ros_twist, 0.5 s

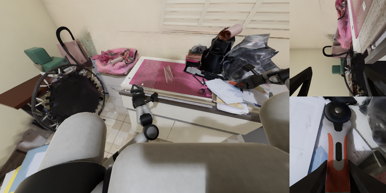R 555 -573 34, 58 13 -81, 40 -90 14, 29. L 468 126 63, 94 34 -1, -1 0 -100, 77. Base. Camera 66 63 429, 70 1 -72, 0 -100 -1

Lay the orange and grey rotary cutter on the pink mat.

right_twist: {linear: {x: -0.045, y: 0.013, z: 0.136}, angular: {x: -0.05, y: -0.05, z: -0.02}}
right_gripper: {position: 0.000}
left_twist: {linear: {x: 0.000, y: 0.000, z: 0.000}, angular: {x: 0.00, y: 0.00, z: 0.00}}
left_gripper: {position: 0.078}
cmd_vel: {linear: {x: 0.000, y: 0.000}, angular: {z: 0.002}}
